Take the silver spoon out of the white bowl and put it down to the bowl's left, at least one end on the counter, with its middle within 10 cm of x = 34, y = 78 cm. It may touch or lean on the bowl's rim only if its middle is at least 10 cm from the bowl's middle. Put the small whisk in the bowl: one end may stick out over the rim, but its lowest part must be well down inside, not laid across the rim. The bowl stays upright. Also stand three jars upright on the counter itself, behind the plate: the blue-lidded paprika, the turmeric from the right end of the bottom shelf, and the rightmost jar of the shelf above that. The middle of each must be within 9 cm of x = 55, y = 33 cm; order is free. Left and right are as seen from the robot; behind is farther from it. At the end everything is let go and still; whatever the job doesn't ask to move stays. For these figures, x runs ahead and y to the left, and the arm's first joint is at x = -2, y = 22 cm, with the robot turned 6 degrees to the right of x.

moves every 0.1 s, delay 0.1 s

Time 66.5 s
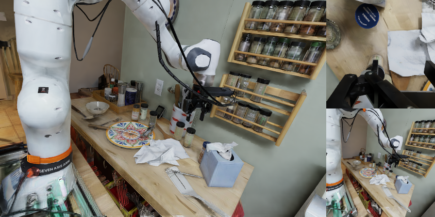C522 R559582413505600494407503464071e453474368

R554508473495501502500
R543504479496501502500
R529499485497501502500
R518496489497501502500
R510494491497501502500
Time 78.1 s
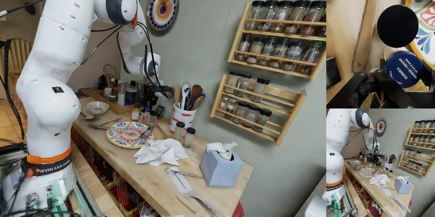C522 R494607480504600491424497435051e452481390

R496503495
R497503495
R497502495
R498502496
R498502496
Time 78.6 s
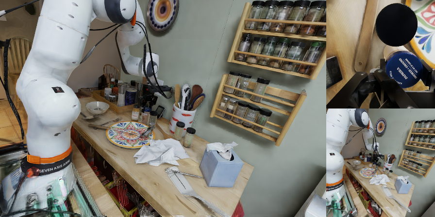C522 R494607479505600493424500435051e451481389

R498502496
R498502497
R499502497
R499502497
R499502498
R499502498499500501516
R499503498499500501516
R499503498499500501516
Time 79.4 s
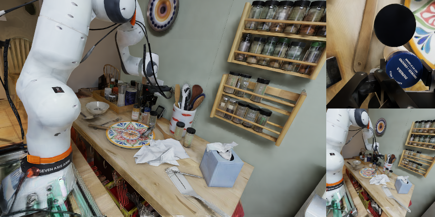C522 R493608479505600493424499435056e451480389

R500500500499500501510
R502481508
R502464511
R500445511
R497431511
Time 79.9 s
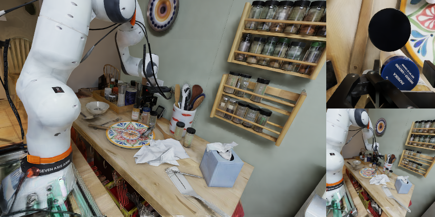C522 R493607477505599491424498436067e450480388

R491432509502505500469
R486438507503509501469
R480456502504519501472
R476471499504527501482
R472482497505536500492
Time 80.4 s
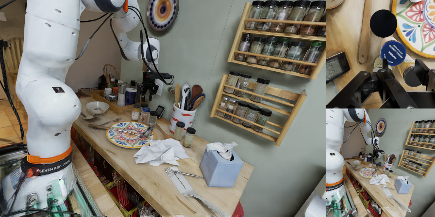C522 R491588479505600493416500445040e444476382

R468488494505541500500
R466490492506544500500
R466489492507544499500
R467488492508545498500
R468487493508545498500
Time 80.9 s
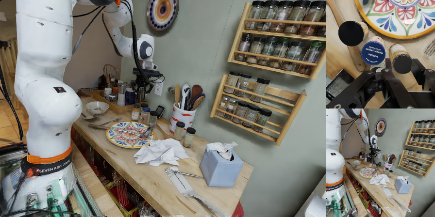C522 R480586477503600494400503500036e438473377

R468487493508546498500
R469487493509546497500
R469489493509545497500
R469490493508545497500
R468492494508544497500
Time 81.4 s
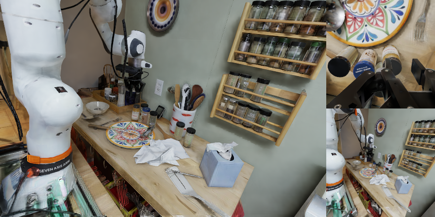C522 R469584473504600499416504554036e431471370

R469493496507543497500
R469495497507541496500
R469497499506540496500
R470500500505539495500
R471502501504538495500
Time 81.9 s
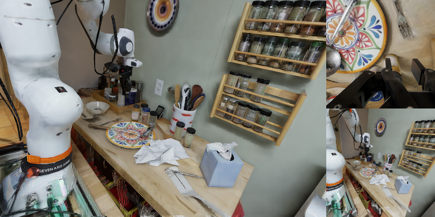C522 R457584471508600499456504589036e426470366

R474504502503537494500
R476505503503536493500
R477506504502535493500
R476508505501535493500
R475510506500535494500
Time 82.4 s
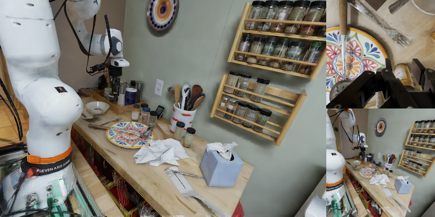C522 R445587471513599497501503600036e424470367

R474512506499535495500
R474511508498536495500
R473510511498536496500
R473509513498536496500
R472509514499535496500
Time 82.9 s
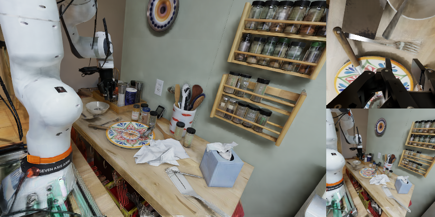C522 R435593470517598489545502589036e425471372

R474508514499532497500
R474506514499529497500
R479504513499523498500
R483501512499518499500
R489499511499511499500
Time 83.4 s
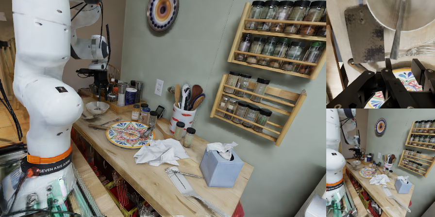C522 R426598471516597483574500568036e429473379

R494496511499506500500
R496495510
R497494510
R497493509
R497493509
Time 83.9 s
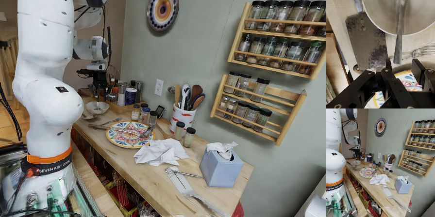C522 R425598471515597481577500564036e431474381

R498494508
R498497506
R500499503
hold
R501501499
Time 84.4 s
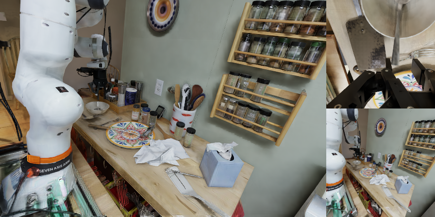C522 R424596474515597481577501564036e431474382

R501501499
hold
hold
hold
R502513498
R504526497
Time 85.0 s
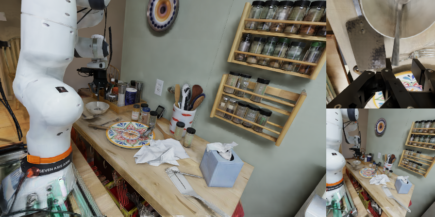C522 R425597474515597481577501564036e432475383

R505535496500501500500
R504541496
R503540497
R503537498502501501500
R503532498503501501500
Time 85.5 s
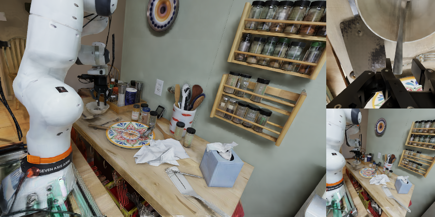C522 R427608472516596479578501563036e436477388

R503529498503501501500
R501521498503500501500
R500514499e494500502
R499508500e492499499
R498504500
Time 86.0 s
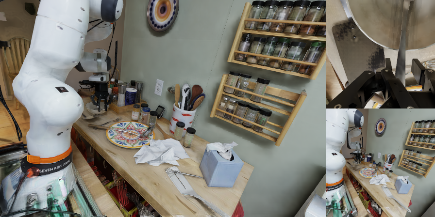C522 R428615471515596479578502562036e438479392

R497502500503500501464
R498501500503500501464
R499501498502500501467
R499499497501500500477
R499498497501500500486
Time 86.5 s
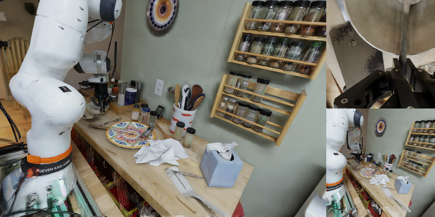C522 R427616472515597481578500563013e437479392

R499497497500500500488
R500498498500500500488
R500498499500500500488
hold
hold
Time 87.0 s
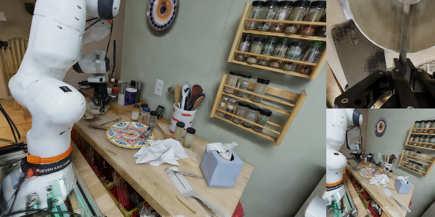C522 R427615471515597481578500562013e436478391

hold
hold
R500487501
R500472501
R501457501
R502446499
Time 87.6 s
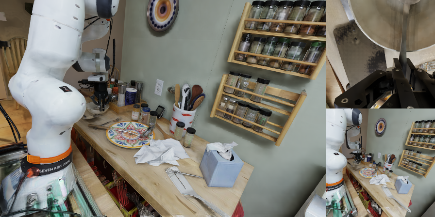C522 R427611472514597482578500562013e434477388

R502449498
R502455497
R502471497
R502484497497500500490
R502494497496500500490
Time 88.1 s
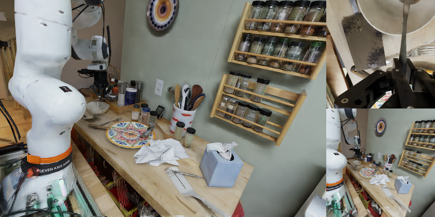C522 R427597472515598484578498563013e429473379

R502498497496500501490
R502499498496500500490
R501498498496500500490
hold
R499499502
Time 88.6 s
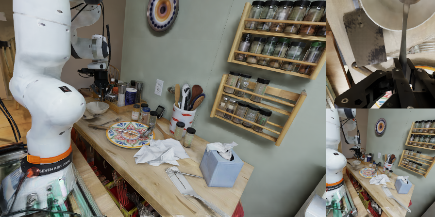C522 R427596470515597482578499563013e429473379

R499500504
R500502503
R500503502
R501502501
hold
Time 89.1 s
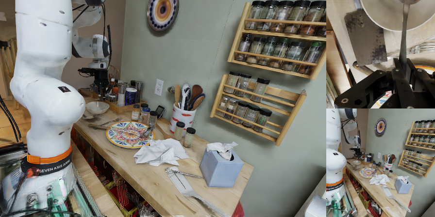C522 R427597471514597480578501563013e430473380

hold
hold
hold
R494499509502494502490
R486500517503487504490
R472501533505477509490
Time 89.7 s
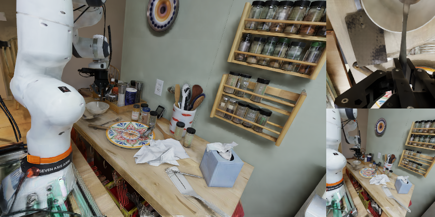C522 R426596472514597481575502566013e431474382

R461503546506469513490
R452506557507463516490
R447507562507460517490
R445509565507458518490
R444509566507457519490
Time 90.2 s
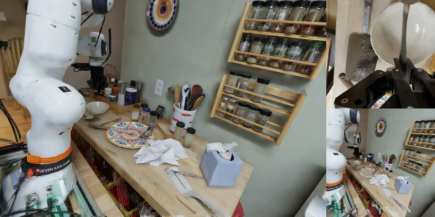C522 R411595488504600491538507592013e434478389

R447512564507459518490
R450514562507462517490
R457527554506468515490
R461539547505473513490
R471554534504482509490
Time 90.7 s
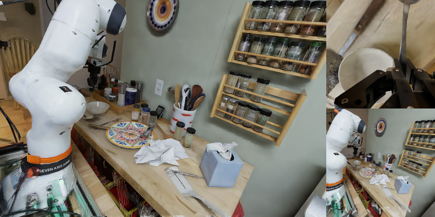C522 R396599507488599495491503600013e441488404

R478565523503489506490
R485564515502494503490
R490559510502497502490
R492545509e493521519
R494533508e491514514
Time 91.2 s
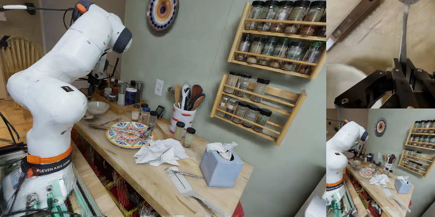C522 R391620510482598494482503598013e445500416

R495524507
R494519506
R494513505
R495510505
R496507505503500499524
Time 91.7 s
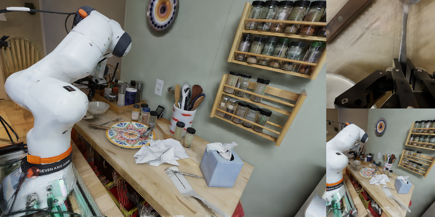C522 R391625511482598494482503598013e444504419

R496506505503500499524
R496506504503500499524
R496507504502500499514
R496506502502500499505
R497504501
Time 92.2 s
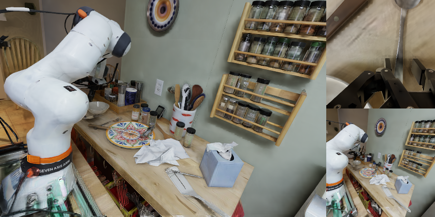C522 R390626512482598496482501598036e443504419

R499502500
hold
R502500499
R502500499
hold
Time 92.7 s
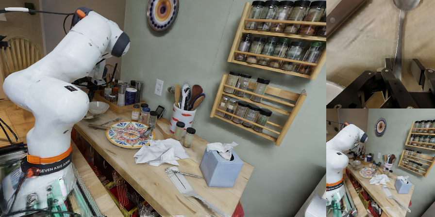C522 R390627513483598497482500598036e442504419

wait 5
R500485498
R499470498
R500446497
R502425495
R512417482
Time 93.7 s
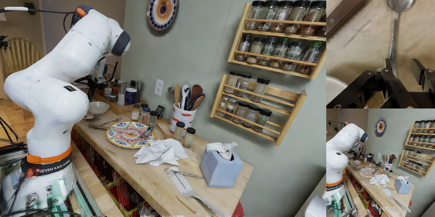C522 R390618515482598499482498598036e443500415

R521416470497500499500
R538430449496499499500
R552446432496497499500
R563461418497497499500
R569470411497497499500
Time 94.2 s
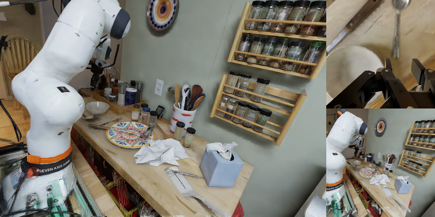C522 R402594505481598499484498599036e441485398

R572475408498498498500
R572476409499498497500
R572477410499499495500
R571476413500499494500
R570477416501499494488
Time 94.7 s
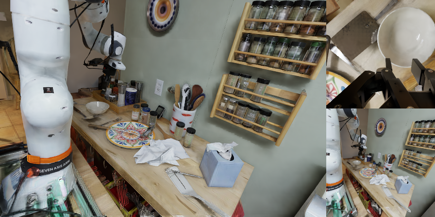C522 R430588477482598496484501599036e428472373

R569478420501499495488
R568481423502500496491e452502449
R567484427502501497500
R566488430502501497500
R566491433501500497500
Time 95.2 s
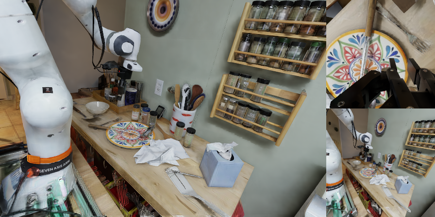C522 R460583451490599498489501599025e412471358

R569493434501500495500
R572495436501500494500
R574496438501501493500
R575497441501501493500
R576498442501501493500
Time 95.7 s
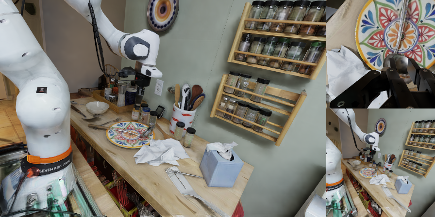C522 R489583427497600498495502600025e410471354

R577499443501500493500
R578500444501500493500
R579502446501500493500
R580507447501500494500
R581510448501500495500
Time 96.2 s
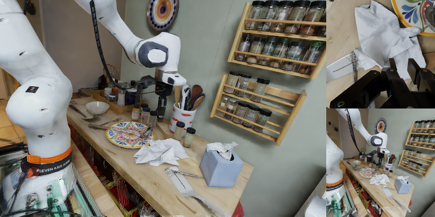C522 R518583404508600499501501600025e416470356

R582518450501500496500
R583525451501500497500
R575539457
R568549462500498500500
R556553471500497501500
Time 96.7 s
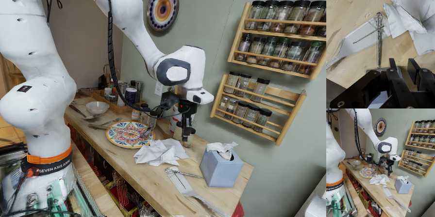C522 R544592385514599499505500600025e434470359

R547551477500496501500
R537541484500496501500
R531532488499496500500
R523518493499496500500
R517508497499496500500
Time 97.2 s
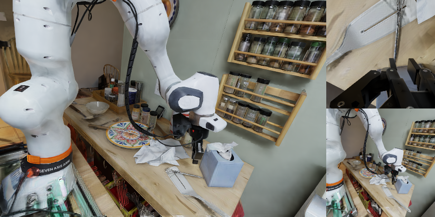C522 R554608377514599499505500600025e453473360

R512501499500497500500
R510497500500497500500
R509497499500497500500
R508498499500497500500
R506499499
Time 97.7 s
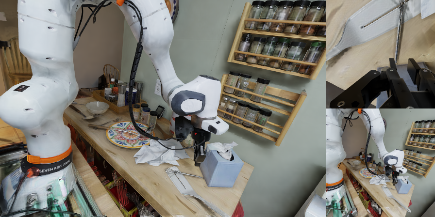C522 R557608378514599499504500600025e456474360

R503500499
hold
hold
hold
R498500501
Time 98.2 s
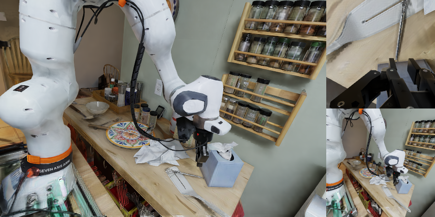C522 R558608377514599499502500600025e456474360

R498499501
R498499501
R498499501
hold
hold
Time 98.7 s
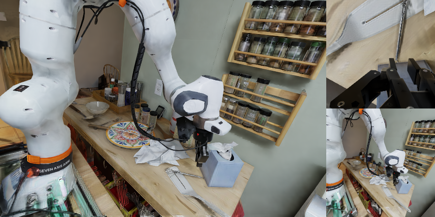C522 R558608377514599499502500600025e457474360

hold
R498513503
R498526505500501500500
R498527505
R499533506
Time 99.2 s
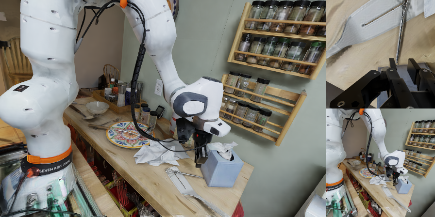C522 R556612377512599499502500600025e459475361

R501532506500503498500
R502527506500503497500
R503525505500503497500
R503522503500502497500
R504519502499502497500
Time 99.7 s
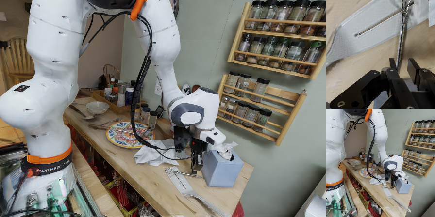C522 R556621379510599500503500600025e465478362

R504515502499502496500
R505513501499501496500
R505512501499501496500
R504511501499501497500
R504512501499501497500
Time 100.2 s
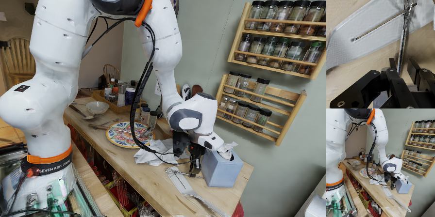C522 R555625379510599500504499600025e468480362

R505512501499501497500
R505510501499501496500
R506507501499501496500
R505505501499501496500
R505503502499501496500
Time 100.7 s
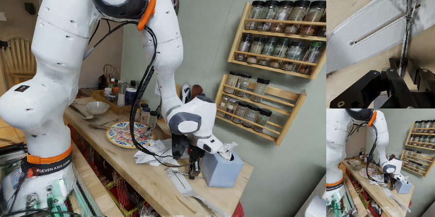C522 R555627379511599500504499600025e470481362

R505503502499501497500
R505503502499501497500
R503503501
R502503501
R500502500
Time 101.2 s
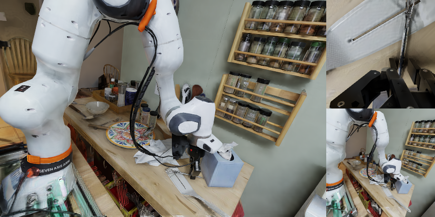C522 R557627379513599499504500600025e470481363

R499502500
R499502500
R498502499
R498502499
R498502499
R498502499
R498502500
R498502499
R498502500500500500476
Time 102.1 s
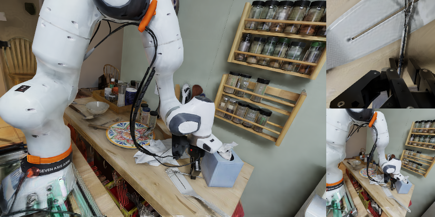C522 R557627379514599499505500600025e470481363

R498502499500500500476
R498502500500500500478
R497501501500500501488
R497500501500500501494
R497499501500500501494
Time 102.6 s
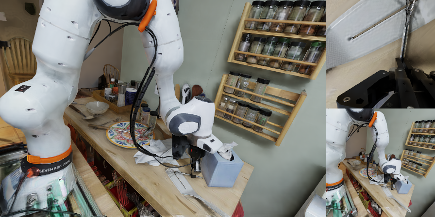C522 R557627379514599499505500600006e469480363

R497499501500500501494
R497499501
R497499501
R497499501
R497499501
R493491501
R490483501
R487468502
R485453502
R486439502
R486432501
R486437501
R485446501
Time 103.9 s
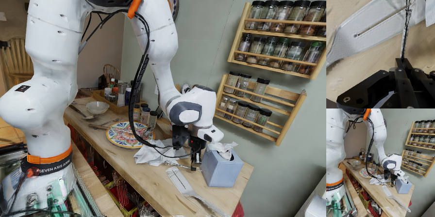C522 R555614379513599498505501600006e461476362

R487462501
R490475501
R492483501
R494487502
R495488502
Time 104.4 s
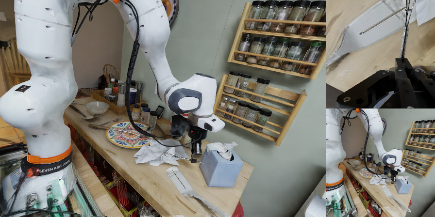C522 R553608379514599498506501600006e452473361

R496487502
R497487501
R498489500
R498493499
R499498498
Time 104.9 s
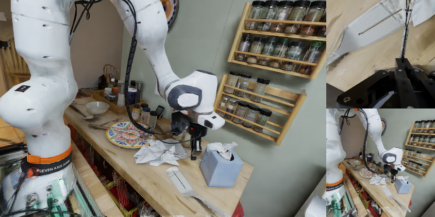C522 R552605380513599499505500600006e450472360

R499502498
R500504499
R501503500
R502502501
R503502501
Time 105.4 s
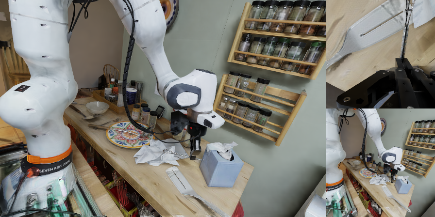C522 R551604379513599499505500600006e447472360

R503502501
R503502501
R503502501
R503502501
R496490506
R490478512
R476459523
R463442531
R444439543
R430444551
R418461556
